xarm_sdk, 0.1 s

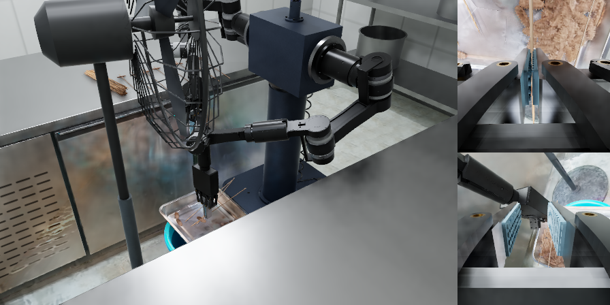R 417 -30 741, 40 68 -61, 31 -73 -61, 28. L 462 120 472, 1 5 -100, -20 98 5, 1. Camera 1024 1099 1522, -46 -69 -56, -83 56 0
right.set_servo_cartesian([416.6, -29.6, 741.2, -134.8, -30.1, -3.9])
right.set_gripper_position(278)
left.set_servo_cartesian([461.7, 119.9, 472.2, 177.1, 1.0, -168.5])
left.set_gripper_position(12)

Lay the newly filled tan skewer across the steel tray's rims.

right.set_servo_cartesian([416.5, -29.6, 741.1, -134.9, -30.1, -3.8])
right.set_gripper_position(295)
left.set_servo_cartesian([462.4, 124.3, 460.2, 176.7, 1.6, -170.0])
left.set_gripper_position(0)
